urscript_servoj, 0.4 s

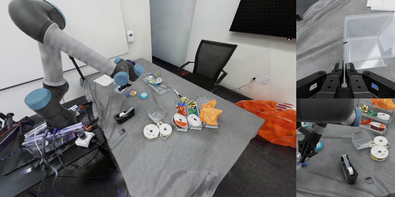R joints -206 -63 107 -94 -70 -154, 462 17 103, -38 58 -72, 85 52 -4, 3. Camera 272 -718 627, 39 63 -67, 82 -57 -6
servoj([-3.6003, -1.1022, 1.8605, -1.6397, -1.2168, -2.6920])
rq_move(246)

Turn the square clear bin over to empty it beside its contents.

servoj([-3.2412, -1.5153, 2.3711, -2.5822, -1.7152, -2.1233])
rq_move(254)
